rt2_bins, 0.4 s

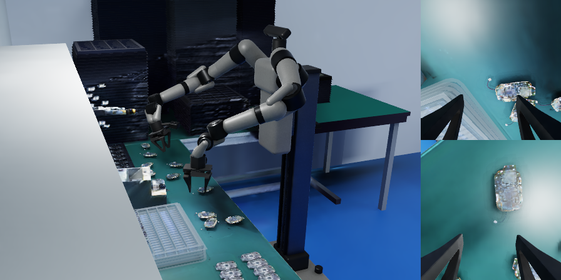R 446 -205 83, -29 23 -93, 61 79 1, 54. L 459 280 90, 5 9 -100, -88 47 0, 53. Camera 950 1680 829, -34 -88 -34, -93 36 0

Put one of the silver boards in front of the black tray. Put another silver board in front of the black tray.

0 123 150 126 133 136 141 99 121 173 129 141 121 104 101
